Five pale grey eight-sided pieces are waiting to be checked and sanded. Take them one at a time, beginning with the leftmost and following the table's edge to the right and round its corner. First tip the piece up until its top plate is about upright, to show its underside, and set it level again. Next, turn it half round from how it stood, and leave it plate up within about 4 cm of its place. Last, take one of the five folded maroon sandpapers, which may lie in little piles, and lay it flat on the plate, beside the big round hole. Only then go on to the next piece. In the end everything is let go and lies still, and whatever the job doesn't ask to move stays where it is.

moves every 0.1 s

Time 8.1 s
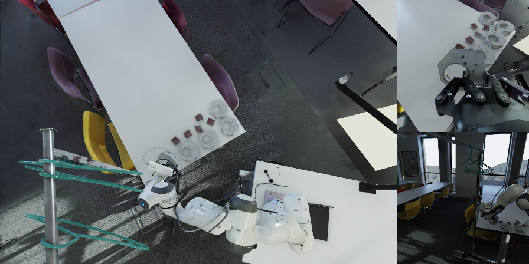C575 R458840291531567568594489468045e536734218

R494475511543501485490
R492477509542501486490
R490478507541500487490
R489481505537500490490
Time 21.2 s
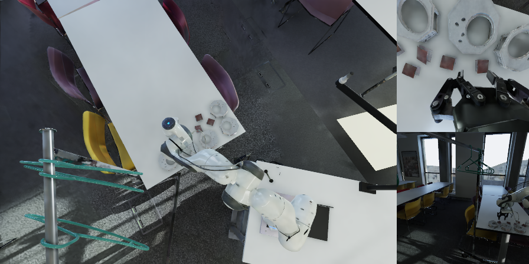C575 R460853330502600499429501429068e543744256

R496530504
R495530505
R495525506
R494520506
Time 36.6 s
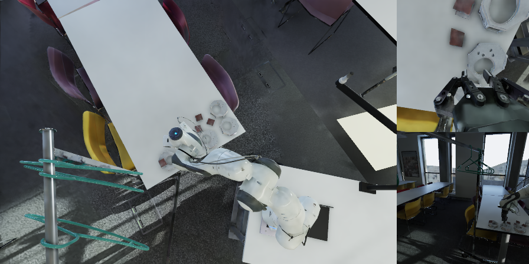C575 R470848316501600501569500427050e555725256

R499501508
R498501506
R497501504
R496501502
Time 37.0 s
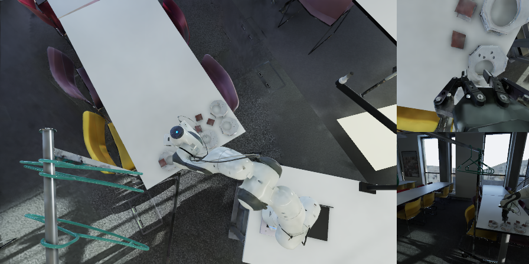C575 R471848318500600501569500428050e556725257

R496502501
R497502501
R499503501
R500502501
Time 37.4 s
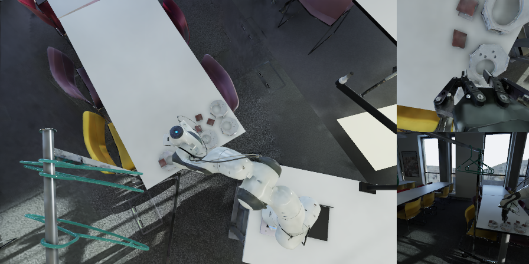C575 R470848318500600501569500428050e556726258

hold
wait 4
R501502500
R500504500
R499509500
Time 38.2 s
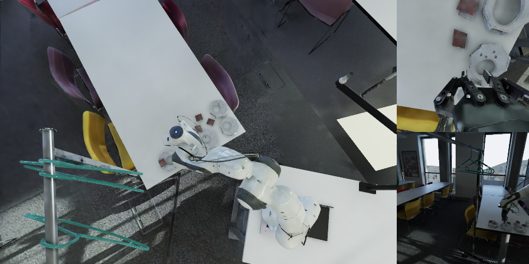C575 R470849318500600500569500428050e555726258

R498514501
R498518501
R497521502
R496521502
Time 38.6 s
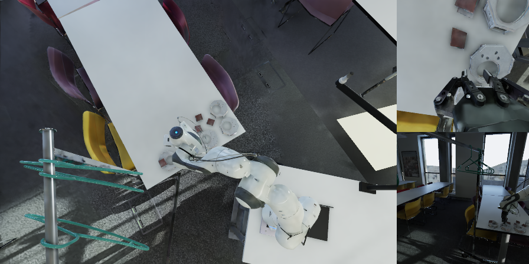C575 R470853318501600500569499428050e554728259

R496520502
R496516502
R497512502
R497507502
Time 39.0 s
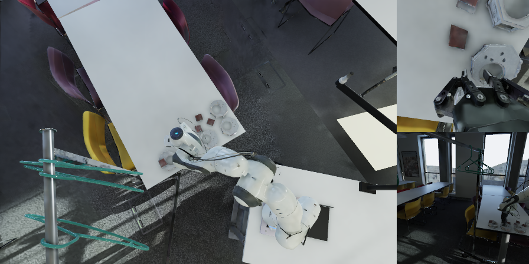C575 R470858318501600500569499428050e553732260

R497503502
R497501501
R498501501
R499500500501500501460
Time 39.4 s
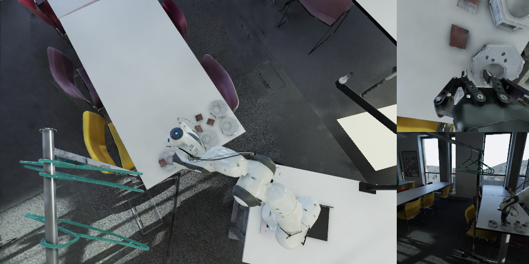C575 R470859318501600500569499428050e553732260

R501499499501500501460
R502499498501500500460
R503500498500500500463
R503500497500500500473
